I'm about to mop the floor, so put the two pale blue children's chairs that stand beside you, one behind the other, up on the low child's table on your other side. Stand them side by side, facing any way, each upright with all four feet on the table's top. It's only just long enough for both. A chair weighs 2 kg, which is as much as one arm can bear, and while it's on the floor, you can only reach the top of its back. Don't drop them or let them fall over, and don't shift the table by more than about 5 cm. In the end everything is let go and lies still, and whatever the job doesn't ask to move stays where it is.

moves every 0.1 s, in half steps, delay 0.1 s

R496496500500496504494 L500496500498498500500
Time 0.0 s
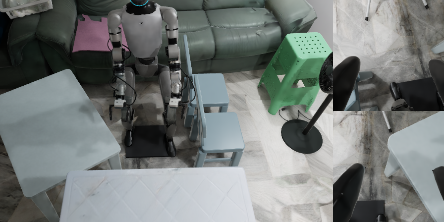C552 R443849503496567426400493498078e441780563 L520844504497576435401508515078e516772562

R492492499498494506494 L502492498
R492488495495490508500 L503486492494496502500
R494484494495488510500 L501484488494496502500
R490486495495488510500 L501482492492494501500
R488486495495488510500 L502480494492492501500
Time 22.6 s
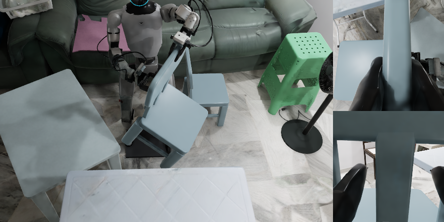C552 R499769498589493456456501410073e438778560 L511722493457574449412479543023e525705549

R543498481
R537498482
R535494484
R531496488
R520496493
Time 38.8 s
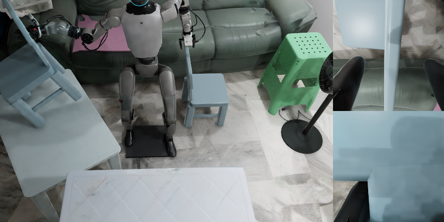C552 R318749557417486447445511583047e401765582 L542825629512599497401512494068e525735634

R479454515517502513490 L495492522
R477456515517502513490 L497492518
R477460515517502511490 L497492518
R477460515517502511490 L495492518
R481460513517502509490 L495492518
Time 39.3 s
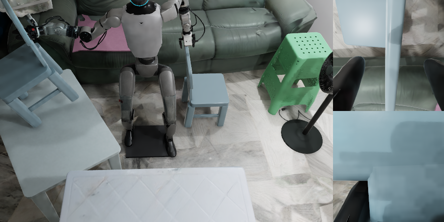C552 R315750558417483447445510583047e400763583 L542825631513599498401513494068e524735634

R485460511517502509490 L497494514
R487458511518502507490 L497496508
R489456509518500507490 L500496506
R489456509518500507490 L500498504
R491456509518500507490
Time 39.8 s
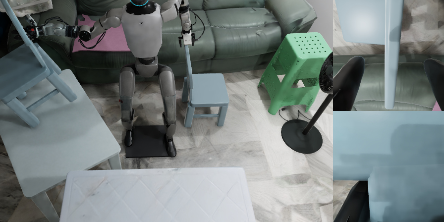C552 R314750559417482448446510583047e399761583 L541824632513599499401513494068e524734634

R491456509518502507490
R493456508515502509490
R493458508511502509490
R498458504507500510490
R500464500503500510490
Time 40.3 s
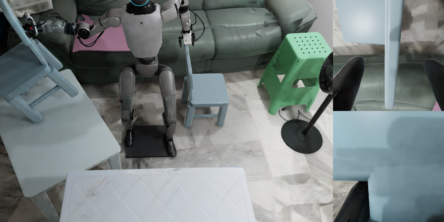C552 R313749560416487447446505584046e398759585 L541824633513599499401513495068e524734634

R504468496499498510490
R504472496497498510490
R502476498497500508490
R502484500498500506490
R500492502
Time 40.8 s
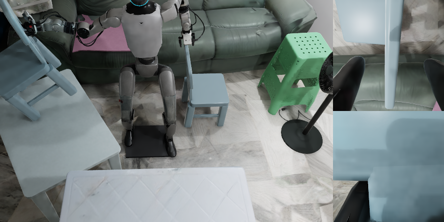C552 R313746560417486446446502584046e397758585 L541824633513599499401513495068e524734634

hold
R500504502
R498506502
R500506502
R500506500
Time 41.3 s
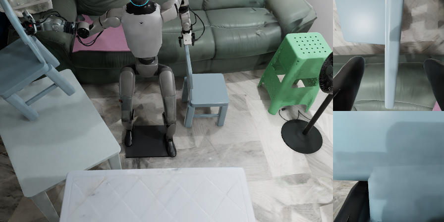C552 R313745560417484446446502584046e397758585 L541824633513599499401513495068e524734634

R500504500
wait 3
R506508504
R512512507
R515516509
R515516509498498500490
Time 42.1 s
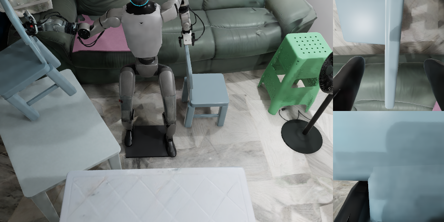C552 R314747561417484447446502584046e398760585 L541824633513599500401513495068e524734634

R515514509
R515510511
R517510511498498502490
R515512511
R523512514498498504490
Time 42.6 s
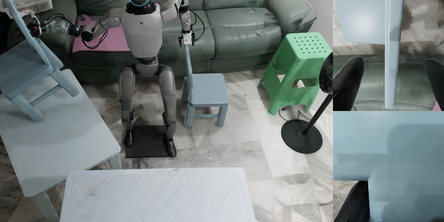C552 R317750563417483446445503584046e401765586 L541824633513599499401513495068e524734634

R531512518496498506490
R538514525493498508490
R542512529493498510490
R550516531493498510490
R556516534493498512490
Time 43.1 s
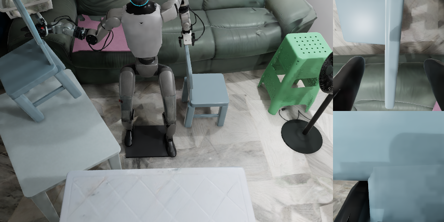C552 R325753568419478447444504583046e407772588 L541824633513599499401513495068e524734634

R558520536491500513490
R558522538491500513490
R558524538491500513490
R558526538491500513490
R539518523493498510490
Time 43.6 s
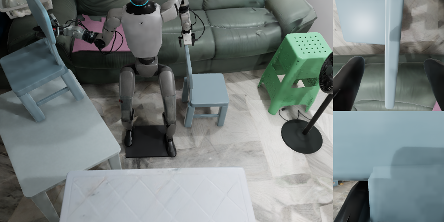C552 R335757574421468448444504583046e417779589 L541824633513599499401513495068e524734634

R535520520495498508490
R531528520496498504490
R527538518
R523538516496498498490
R519536513496498498490
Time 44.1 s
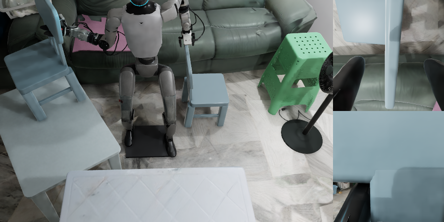C552 R344758580425457450444501583046e422782590 L541824633513599499401513495068e524734634

R519538513
R515536511496498496490
R513534509496498494490
R513534509496498494490
R513534509496498494490
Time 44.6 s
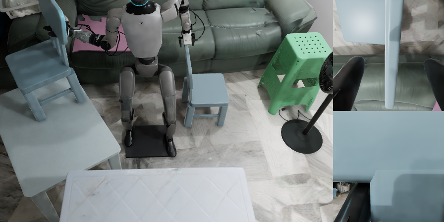C552 R347760581427454450444500583046e424782590 L541824633513599499401513495068e524734634

R513534509496498494490
R508532505497498492490
R504528504499498490490
R502526502499498490490
R502526500499498490490
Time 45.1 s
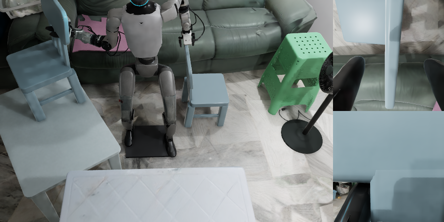C552 R349761583427452451444501583046e426783589 L541824633513599499401513495068e524734634

R502526500499498490490
R502526500499498490490
R500524500499498490490
R498522498501496490490
R496520498501496490490
R496518498501498492490
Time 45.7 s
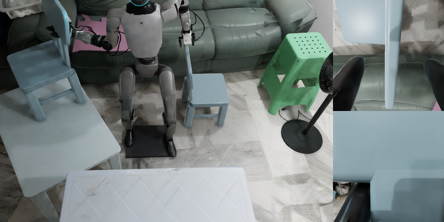C552 R349761583427451452444501583046e426783590 L541824633513599499401513495068e524734634

R496518498501498492490
R498516498501498492490
R498516498501498492490
R498514498500500494490
R498514498500500494490
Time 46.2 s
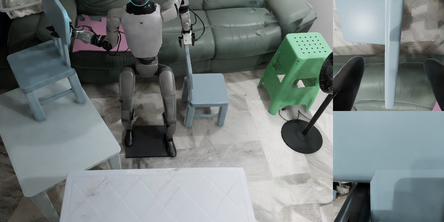C552 R349761583427452451444501583046e426783590 L541824633513599499401513495068e524734634

R498512498
R498512498
R498510498
R498510498
R498508500
R498506500
R498504500
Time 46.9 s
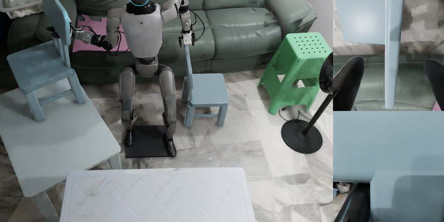C552 R350762583427453450444500583046e426783590 L541824633513599499401513495068e524734634

hold
hold
R500502500498500498527 L504520498
R500502502498500498527 L506542494
R502500500498500500523 L506562498
R504494500502498504505 L504570504
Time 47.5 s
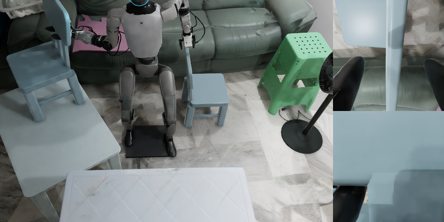C552 R349764583425454452444503583069e427783590 L543829630513599498401513495068e525739633

R502494500 L504574506504498500492
R502496500 L505574508504498500492
R502502500506496496500 L505568512504498500490
R502508498511492491500 L505560514504500502494
R502518498517486483500 L503548516504500502492
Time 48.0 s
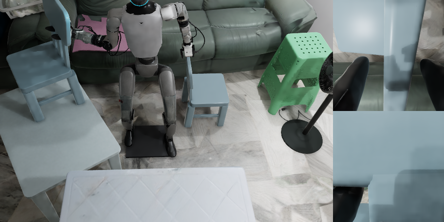C552 R349763583426455450443502582071e427783591 L544845628513599497401513494058e525755627

R504526498522484477500 L501540516504500500494
R506536502524484471500 L497522516
R508544505524484465500 L497508514
R512546507524484464500 L497500510
R513548509525486462500 L496500504
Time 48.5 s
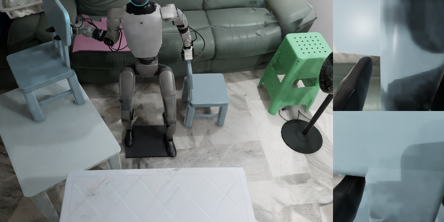C552 R350767583428473436434500575071e428782598 L545852629513599499401513494051e525764620

R517548513525488462500 L496500502502500502460
R519546517525490462500 L496502500500500502460
R523544522526492464500 L498502502502500502462
R525544524526494464500 L498500504500500502476
R528542528528496466500 L498500502502502502476
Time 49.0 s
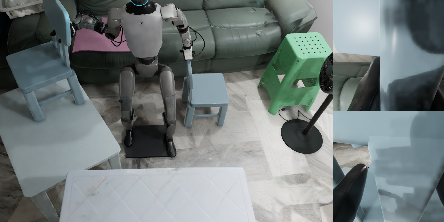C552 R354774584433503426426504567071e429778607 L545852629514599499401514494024e525764620

R530540530528496466500 L498500500500502502476
R532536532530496466500
R534534532532498468500
R536532532534498470500
R540532531534496470500
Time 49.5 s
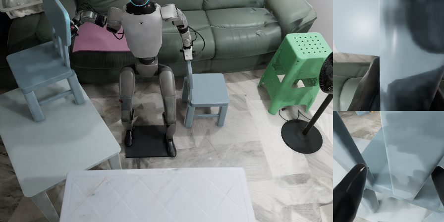C552 R361782588443536426422507563072e431772616 L545852629514599499401514494024e525764620

R544532529534494470500
R546532527534494472500
R540528531535494478500
R542526531537494478500
R542526529537492480500
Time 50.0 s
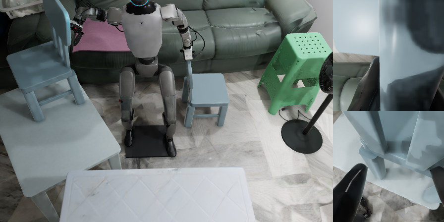C552 R371787590461563433417507556072e432766623 L545852629514599499401514495024e525764620

R544524525537490482500
R545524521535486484500
R541522517531484486500
R525516518522490493500
R519512515518492495500
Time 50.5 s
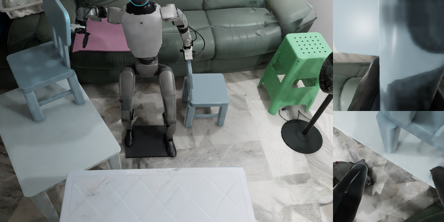C552 R382793590480581445410507543072e432759627 L545852629514599499401514495024e525764620

R515510515516494497500
R513508513516494499500
R509506515514496499500
R505504514512498501500
R503504514512498501500
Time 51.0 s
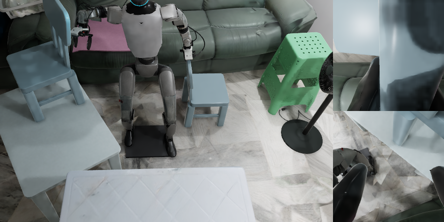C552 R387795588489585449406508533072e431758628 L545852629514599499401514495024e525764620

R501504514510498503500
R501504514512498501500
R497502516510502503500
R493500520508506503500
R489498521506508504500
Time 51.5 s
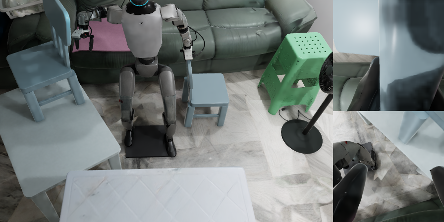C552 R390796586494587452404508526072e430757628 L545852629514599499401514495024e525764620

R486498523506510504500
R486498523506510504500
R484498523506510504500
R487496519504508504500
R491498513502506502500
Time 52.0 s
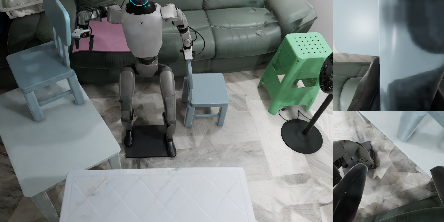C552 R389796588493588453404507528072e430756628 L545852629514599499401514495024e525764620

R496498506
hold
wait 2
R509504491502490500500 L510492497498496502490
R517508483504480500500 L521484491496492504490
R530512468506468498500 L529476488491488507490
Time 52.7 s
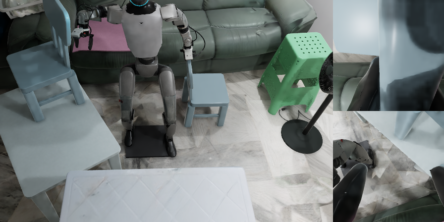C552 R389796589492589454404506528072e430756628 L546851629513599499401513495025e526763620

R537514458506462498500 L533472486490484507490
R537512448504458500500 L539468482488484507490
R538510446500456500500 L541466479488480507490
R538508442496456502500 L544464475486480507490
R538506440494454504500 L546462473486480507490
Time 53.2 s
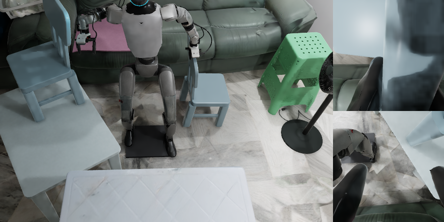C552 R395798580504590457400505501072e425756627 L553846626505600495401504487025e530759621

R536502436492454505500 L546462469484480507490
R536500436491454507500 L548460465483480509490
R536498436488456507500 L551458461483478509490
R538496436486458507500 L551458457483480509490
R540492434484458507500e469504478 L553456453484480507490
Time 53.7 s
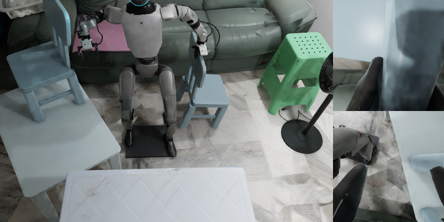C552 R402798567513588455405498469072e419757624 L560838620495599487403492478026e536756620

R542490433483458509500e465504476 L553456451484482507490
R546488433480458507500 L557450450484484505490
R552486433478458503500 L560448448484484503490
R554484433476460502500 L560444448484484501490
R556482434474460502500 L562442446482486497490
